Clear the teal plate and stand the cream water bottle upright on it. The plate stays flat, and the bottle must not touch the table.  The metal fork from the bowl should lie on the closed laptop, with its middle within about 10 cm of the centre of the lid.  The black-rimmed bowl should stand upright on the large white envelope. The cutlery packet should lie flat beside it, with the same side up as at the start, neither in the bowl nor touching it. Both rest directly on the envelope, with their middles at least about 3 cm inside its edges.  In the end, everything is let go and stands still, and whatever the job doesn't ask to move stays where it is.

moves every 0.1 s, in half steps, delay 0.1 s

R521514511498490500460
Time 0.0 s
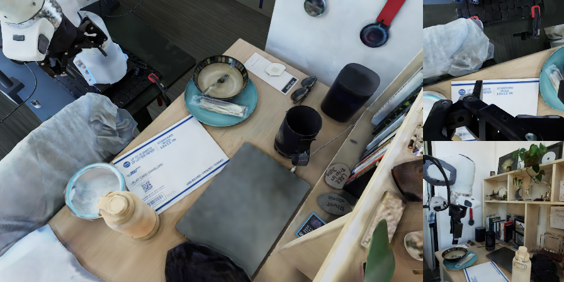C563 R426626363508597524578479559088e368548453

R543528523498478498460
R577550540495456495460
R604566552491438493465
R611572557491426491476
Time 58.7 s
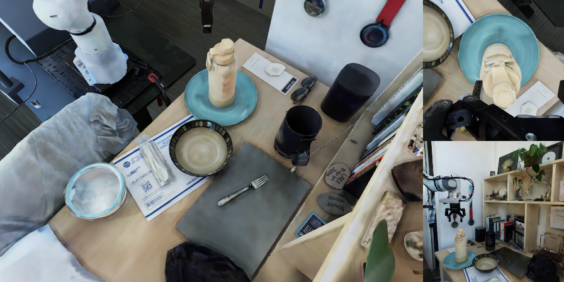C563 R497625399500600500497500600088e381539425

R504502501
hold
hold
hold
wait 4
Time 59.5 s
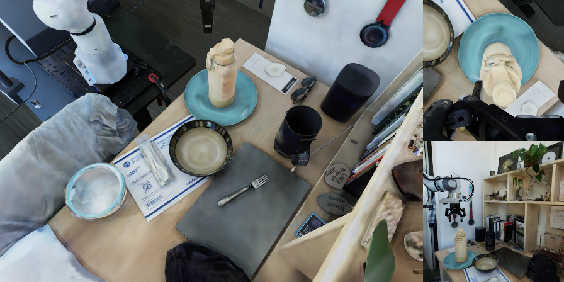C563 R497625399500600500497500600088e381539425

hold
hold
hold
hold
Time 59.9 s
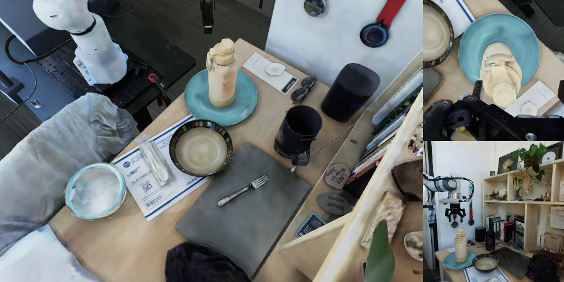C563 R497625399500600500497500600088e381539425

hold
hold
hold
hold
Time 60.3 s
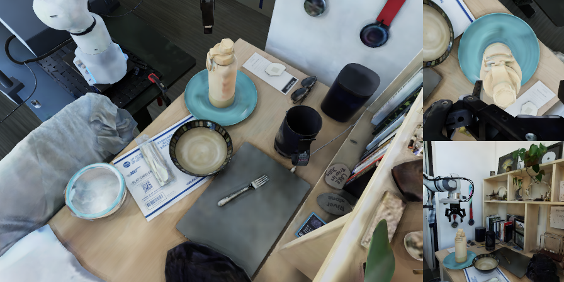C563 R497625399500600500497500600088e381539425

done
